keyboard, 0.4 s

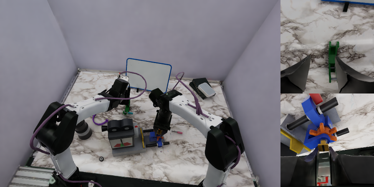R 119 702 315, 0 100 -2, 95 -1 -32, 20. L -86 703 530, 11 64 76, 99 0 -14, 52. Camera 810, 2 78 63, 100 -3 0

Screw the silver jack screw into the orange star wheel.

R> a1 f2 e35 x6
